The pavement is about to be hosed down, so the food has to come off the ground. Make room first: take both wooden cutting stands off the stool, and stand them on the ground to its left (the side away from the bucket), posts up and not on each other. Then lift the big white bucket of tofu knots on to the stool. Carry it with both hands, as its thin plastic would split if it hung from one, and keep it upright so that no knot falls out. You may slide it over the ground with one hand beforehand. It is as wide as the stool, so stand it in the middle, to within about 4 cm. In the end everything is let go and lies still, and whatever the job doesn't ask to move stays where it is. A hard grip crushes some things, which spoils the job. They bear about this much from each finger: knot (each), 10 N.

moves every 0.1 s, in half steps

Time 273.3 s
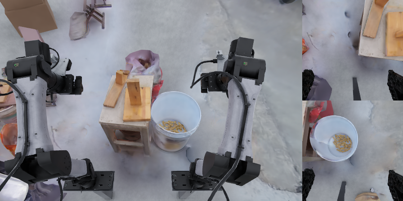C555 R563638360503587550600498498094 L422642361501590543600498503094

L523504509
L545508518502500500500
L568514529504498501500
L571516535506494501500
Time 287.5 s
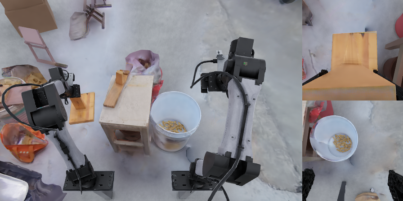C555 R563638360503587550600498498094 L393708407489585552599503517057

L529628518503504490490
L530614512501506490490
L527616506499504490490
L527616506501504490490
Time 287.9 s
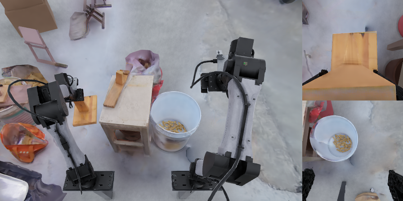C555 R563638360503587550600498498094 L393720410489585552599503517057

L527626508503504490490
L531612502501504490490
L532614496499506490490
L531616494499506490490
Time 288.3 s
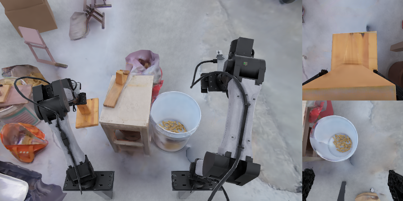C555 R563638360503587550600498498094 L393732411489585552598502517057

L532628498501506490490
L531612494499506490490
L531610492501506490490
L530606498503506492490
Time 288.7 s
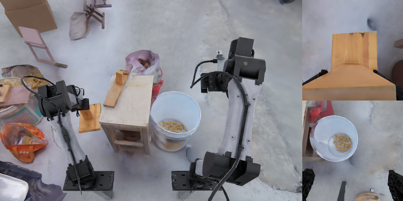C555 R563638360503587550600498498094 L393745410489586550598502517057

L527614505507504491490
L527598503505504491490
L528598500503506492490
L526598501505506491490
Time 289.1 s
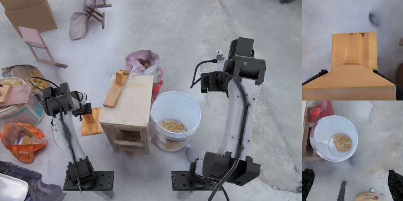C555 R563638360503587550600498498094 L394758410489586550598502518057

L525608505507506493490
L528594498505506491490
L531594490503506492490
L531588488501506490490
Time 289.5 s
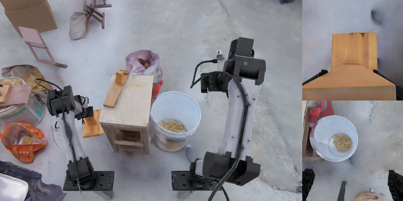C555 R563638360503587550600498498094 L393768411489585551598502518057

L529586492503506492490
L531576490503506492490
L532570486501506492490
L532566484501506490490
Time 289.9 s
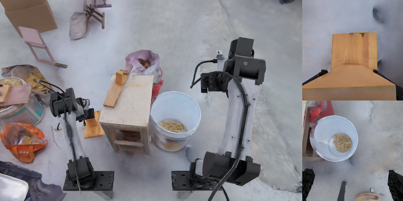C555 R563638360503587550600498498094 L393775412489585552598502518057

L532564484501506490490
L534562481501506490490
L536556479501506490490
L536556479501506490490
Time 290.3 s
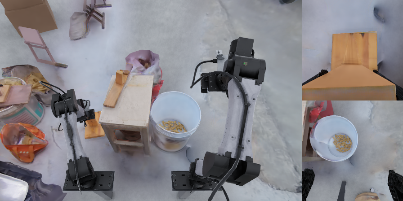C555 R563638360503587550600498498094 L393777413488584552598502518057

L536558479499506490490
L534560479501506490490
L536556479499506490490
L535550477499506490490
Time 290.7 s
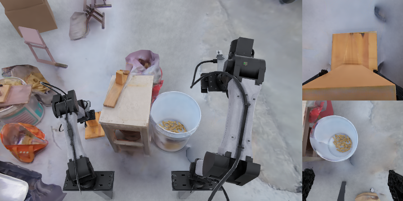C555 R563638360503587550600498498094 L393780413488584553598502518057

L535546475499506490490
L535544477499506490490
L535544475499506490490
L535544477499506490490
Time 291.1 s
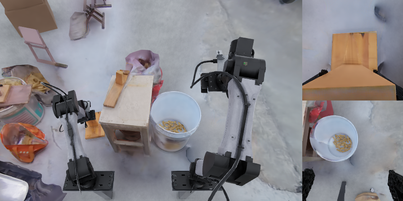C555 R563638360503587550600498498094 L393781413488584553598503518057

L533540475499506490490
L528528480497506490490
L521512489499504492490
L519512487499504494490
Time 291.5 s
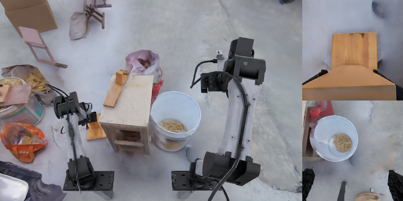C555 R563638360503587550600498498094 L395784412490584553599501517057

L515510488497504494490
L512510486497502496490
L510510485
L506508487
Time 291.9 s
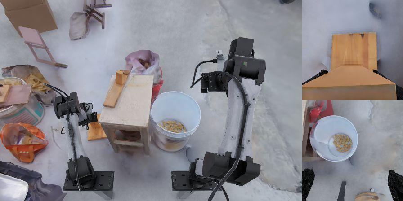C555 R563638360503587550600498498094 L396784412492583555599499516057

L506510487494500497490
L504510487494500497490
L504510487494500497490
L504510487494500499490
L504508487494500499490
L504508487494500499490
L505508489
L505508489
L505508489
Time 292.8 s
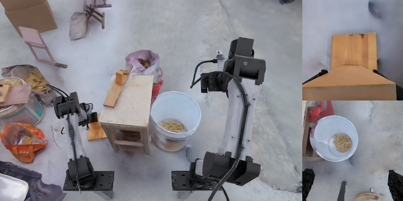C555 R563638360503587550600498498094 L396784412492584554599499516057

L501508490
L501506490
L501506490
L501506490496500499533
L501506490496500499533
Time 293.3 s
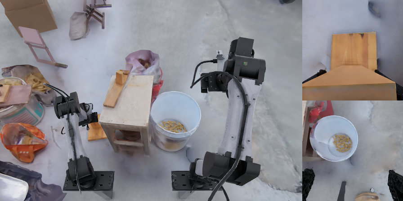C555 R563638360503587550600498498094 L397785411493584553599499515074

L501506492496500499528
L497498504
L493494511
L491492511506500503500
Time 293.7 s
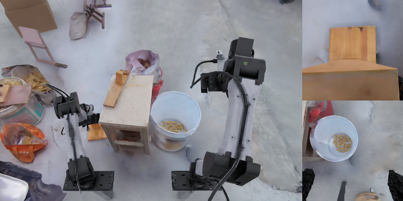C555 R563638360503587550600498498094 L398786409494586551599498515089

L494492513506500503500
L493464507506500503500
L493436505506500503500
L494388503506500503500
L485334522511502505500
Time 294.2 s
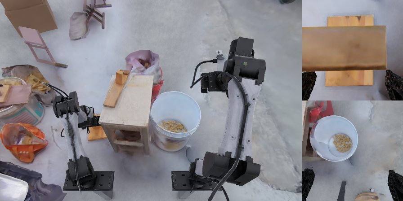C555 R563638360503587550600498498094 L400783403496588547599497515089

L477346543515500506500
L480344545515502506500
L492358519506504503500
L503354496498506502500
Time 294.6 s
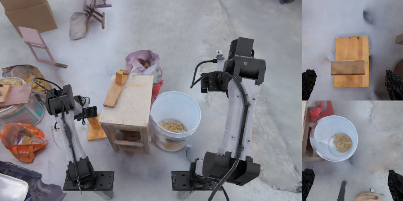C555 R563638360503587550600498498094 L398760408494585552599498515089

L505336505500510502500
L504324516503512504495
L510328513501514504495
L515338504496514503495
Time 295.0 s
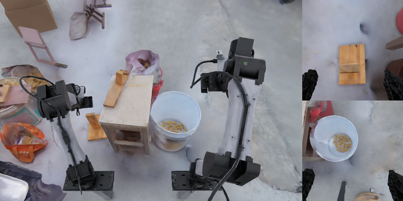C555 R563638360503587550600498498094 L398736411495584554599499512084

L518342502494514503500
L515334508496514503500
L514322512501514504500
L514318512501514504500
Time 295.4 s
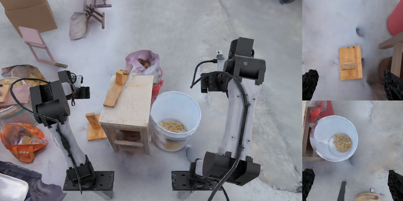C555 R563638360503587550600498498094 L400714413497585553600499507083

L515318508501514504500
L523322503499516504494
L530324498499516504494
L562342498499520504495
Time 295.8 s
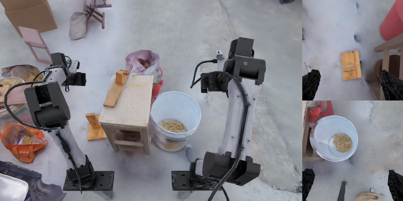C555 R563638360503587550600498498094 L401693417499584554600500502078

L591358498499524504500
L606400496499524504500
L602432495499520506500
L588452492501514506500
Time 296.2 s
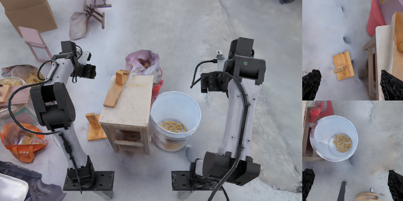C555 R563638360503587550600498498094 L420682419507586551599500487077

L552452495505506507500
L549452504509504507500
L551454507509502509500
L566456511509504509500
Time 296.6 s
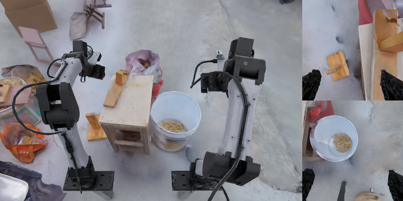C555 R563638360503587550600498498094 L432682419510587549598500480077

L552456511511502509500
L548460514511502507500
L543462519511500507500
L545464522511500507500
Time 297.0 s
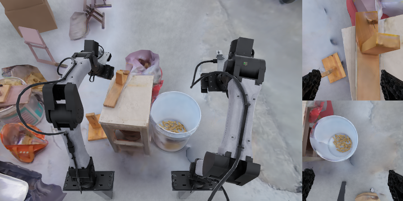C555 R563638360503587550600498498094 L443681419512586549597501474077

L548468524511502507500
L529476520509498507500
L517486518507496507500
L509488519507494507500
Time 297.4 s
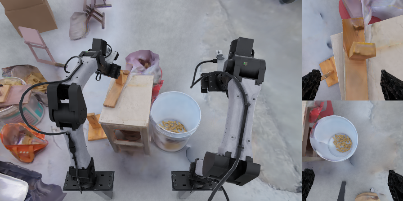C555 R563638360503587550600498498094 L450680420513586550596502471077

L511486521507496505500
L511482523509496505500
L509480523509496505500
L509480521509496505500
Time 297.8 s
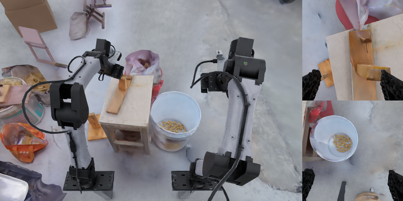C555 R563638360503587550600498498094 L454681420513586549595502470077

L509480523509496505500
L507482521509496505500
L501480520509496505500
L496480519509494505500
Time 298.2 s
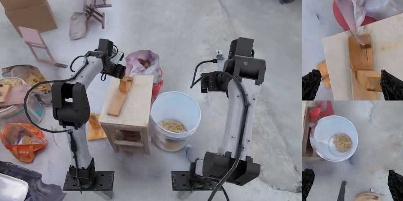C555 R563638360503587550600498498094 L457681420514586549595502468077

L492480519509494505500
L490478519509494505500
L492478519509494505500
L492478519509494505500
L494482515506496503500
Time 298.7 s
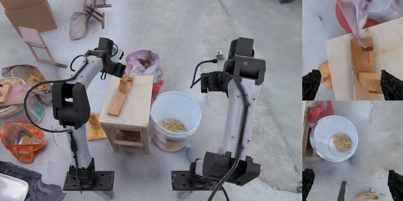C555 R563638360503587550600498498094 L456680421513585550595504470077

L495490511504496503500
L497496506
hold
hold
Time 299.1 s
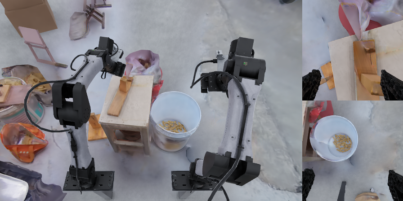C555 R563638360503587550600498498094 L455679423510585552596506471077

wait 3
L512500482
L521500463
L535512441500498498500
L540512420
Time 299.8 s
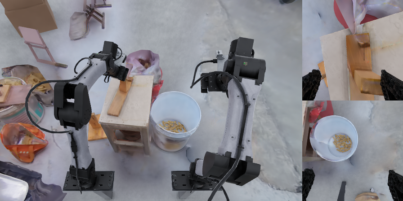C555 R563638360503587550600498498094 L459684419510586549595506471077

L532492433508494499500
L517510461506494499500
L503526494508494499500
L493536509508494499500
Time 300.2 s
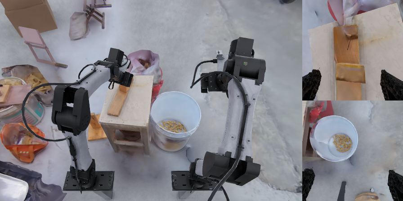C555 R563638360503587550600498498094 L465687413510585551596506472076

L493542509506496499500
L493542507
L492546503
L492546499
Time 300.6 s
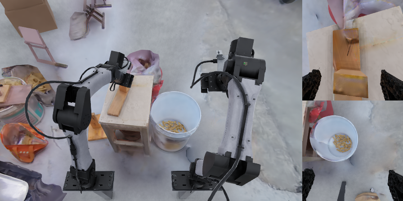C555 R563638360503587550600498498094 L465690415510584554596506472076

L492542499
L492540497
L491536493
L491536491
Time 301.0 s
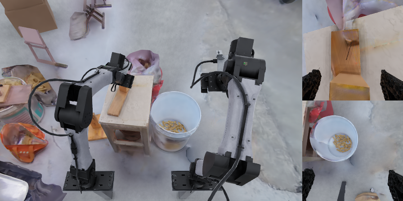C555 R563638360503587550600498498094 L465693416511583554596506472076

L491538491
L491540491
L490538489494498503500
L490532487494498503500
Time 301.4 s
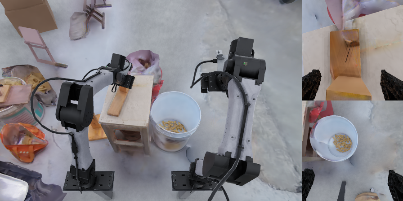C555 R563638360503587550600498498094 L466695417510583555596506473076

L490526485
L490524485
L490524485494500501500
L490520487
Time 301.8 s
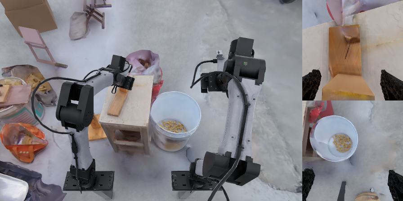C555 R563638360503587550600498498094 L465697416510584554596506473076

L493510493
L497504496
hold
hold
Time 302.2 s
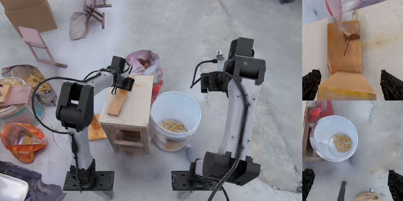C555 R563638360503587550600498498094 L465698415510585552596506473076

hold
L500498500500500500460
L500498500500500500460
L498498500500500500460
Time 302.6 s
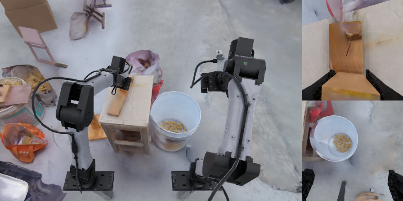C555 R563638360503587550600498498094 L465698415509584553596506473040

L500498500500500500461
L500498500500500500461
L500500500500500500461
L500484500
L500470498
L489426493
